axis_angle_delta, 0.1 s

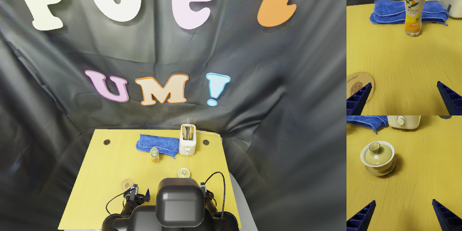R 274 -198 108, 78 11 -62, 14 -99 -1, 87. L 289 194 112, 86 -16 -49, -18 -98 0, 103. Camera -70 17 1284, 65 -4 -76, -2 -100 3

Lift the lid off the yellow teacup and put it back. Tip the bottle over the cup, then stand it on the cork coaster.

right position: 2.5 1.5 1.0; rotation: 0.04 0.98 -0.20 1.1; gripper: 7.7
left position: 2.7 -1.2 0.0; rotation: -0.23 -0.97 0.00 3.1
